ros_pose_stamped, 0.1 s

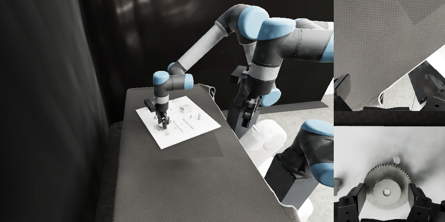R 579 -102 35, -1 0 -100, 31 -95 0, 50. L 325 253 311, 0 0 -100, -66 -75 0, 85. Camera 672 709 696, -12 -81 -57, -99 15 -1
right_pose: {position: {x: 0.5793, y: -0.1018, z: 0.0350}, orientation: {x: -0.987, y: -0.159, z: 0.003, w: 0.001}}
right_gripper: {position: 0.0499}
left_pose: {position: {x: 0.3251, y: 0.2530, z: 0.3114}, orientation: {x: -0.936, y: 0.352, z: -0.001, w: 0.001}}
left_gripper: {position: 0.0850}

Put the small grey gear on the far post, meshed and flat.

right_pose: {position: {x: 0.5807, y: -0.1018, z: 0.0416}, orientation: {x: -0.987, y: -0.159, z: 0.002, w: 0.002}}
right_gripper: {position: 0.0501}
